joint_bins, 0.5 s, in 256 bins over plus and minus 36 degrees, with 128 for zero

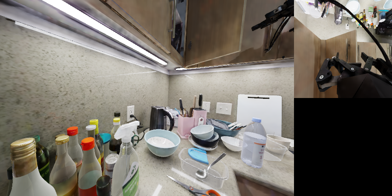R joints 42 -31 -70 -80 34 96 -67, 454 -276 725, 71 60 -37, -64 77 0, 84. Camera 266 428 392, 88 -46 -10, -46 -89 2

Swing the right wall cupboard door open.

done
